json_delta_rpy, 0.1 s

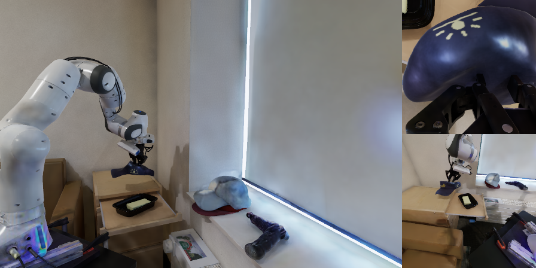R 697 177 156, 25 31 -92, 2 95 32, 35. Camera -373 -812 524, 88 46 -13, 47 -88 2

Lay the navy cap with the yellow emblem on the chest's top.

{"arm": {"position": {"x": 4.0, "y": 7.6, "z": -2.5}, "rotation": {"roll": 0.4, "pitch": -0.2, "yaw": 0.0}, "grip": 0.01}}
